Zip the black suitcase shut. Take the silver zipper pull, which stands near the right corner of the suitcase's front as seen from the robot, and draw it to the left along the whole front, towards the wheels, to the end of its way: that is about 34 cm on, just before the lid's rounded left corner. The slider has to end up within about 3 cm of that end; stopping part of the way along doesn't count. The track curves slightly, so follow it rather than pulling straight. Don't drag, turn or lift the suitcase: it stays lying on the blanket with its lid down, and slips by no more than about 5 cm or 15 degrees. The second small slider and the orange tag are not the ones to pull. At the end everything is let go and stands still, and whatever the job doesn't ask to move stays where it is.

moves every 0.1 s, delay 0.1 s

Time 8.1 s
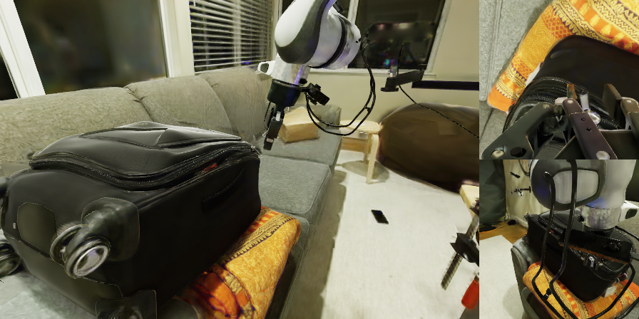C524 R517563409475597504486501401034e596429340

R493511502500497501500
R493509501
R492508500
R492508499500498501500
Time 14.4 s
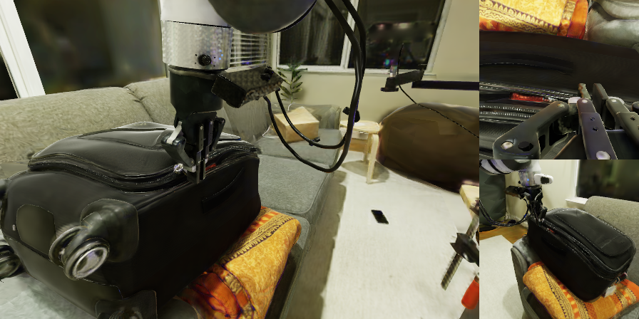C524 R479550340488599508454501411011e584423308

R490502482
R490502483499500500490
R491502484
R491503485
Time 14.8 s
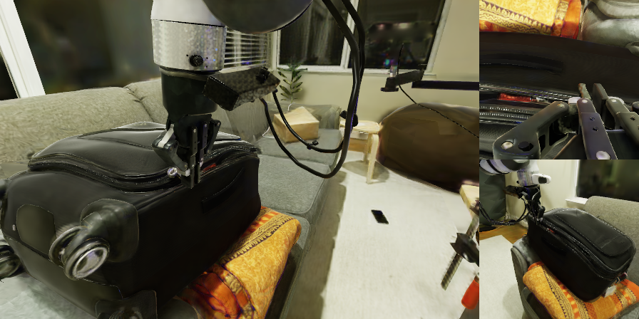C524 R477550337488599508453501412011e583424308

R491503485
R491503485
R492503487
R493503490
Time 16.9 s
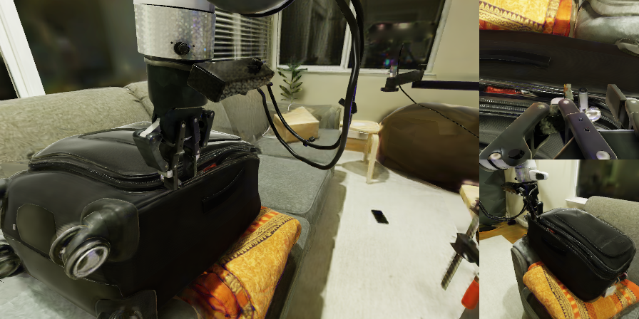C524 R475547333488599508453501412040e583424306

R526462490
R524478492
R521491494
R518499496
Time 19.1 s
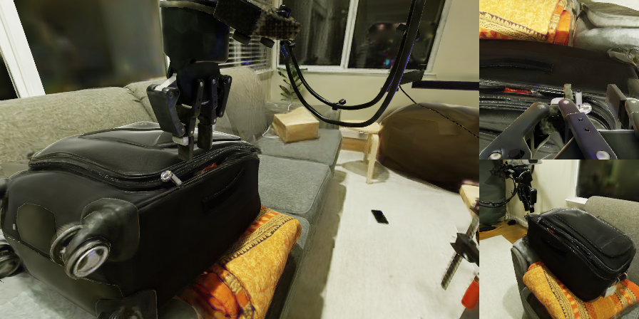C524 R482534330489599507453501412040e594416304

R496499501
R497499501
R498499501
hold
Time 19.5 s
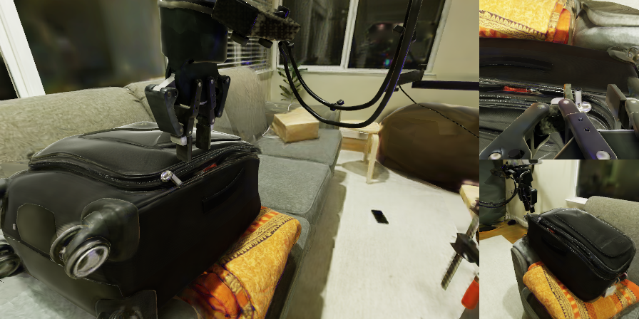C524 R482534330488599507453501412040e594416304

hold
hold
hold
hold
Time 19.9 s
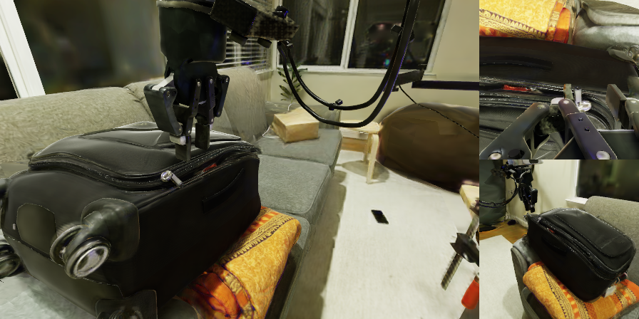C524 R481534330488599507454501411040e594417304

hold
hold
hold
hold
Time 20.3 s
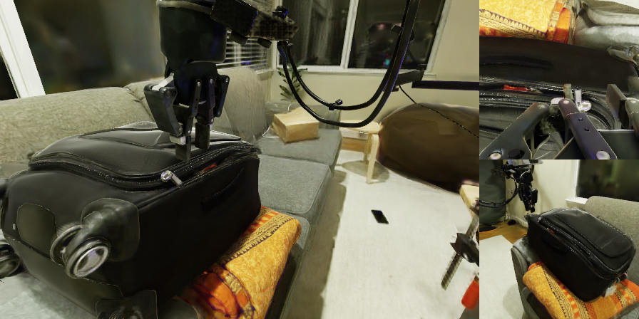C524 R481534330488599507454501411040e594417304

hold
hold
hold
hold
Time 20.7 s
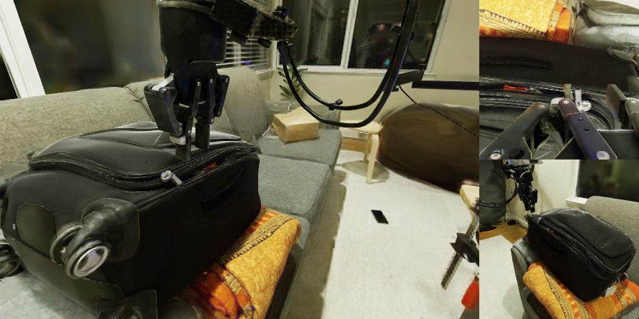C524 R481534330488599507454501411040e594417304

done
